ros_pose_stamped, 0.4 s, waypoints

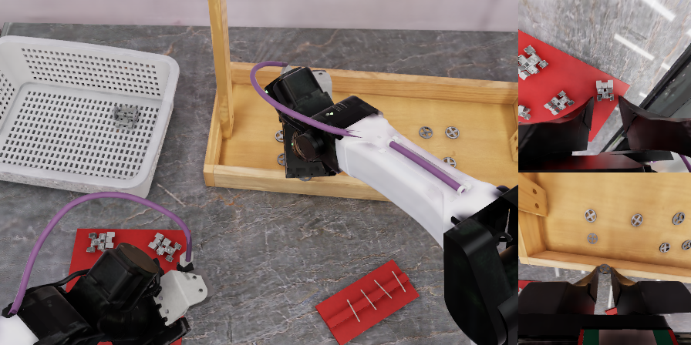R 401 -64 71, 48 3 -88, 10 -100 1, 24. L 145 162 21, 22 -39 -89, -86 -51 1, 49. Camera -23 -3 841, 47 2 -88, 3 -100 0
right_pose: {position: {x: 0.4012, y: -0.0638, z: 0.0708}, orientation: {x: -0.968, y: -0.048, z: -0.247, w: 0.006}}
right_gripper: {position: 0.0242}
left_pose: {position: {x: 0.1446, y: 0.1624, z: 0.0214}, orientation: {x: 0.845, y: -0.482, z: 0.200, w: 0.117}}
left_gripper: {position: 0.0488}

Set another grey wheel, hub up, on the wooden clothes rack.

right_pose: {position: {x: 0.3987, y: -0.0631, z: 0.0718}, orientation: {x: -0.968, y: -0.052, z: -0.246, w: 0.011}}
right_gripper: {position: 0.0000}
left_pose: {position: {x: 0.1452, y: 0.1638, z: 0.0210}, orientation: {x: 0.847, y: -0.480, z: 0.201, w: 0.113}}
left_gripper: {position: 0.0486}
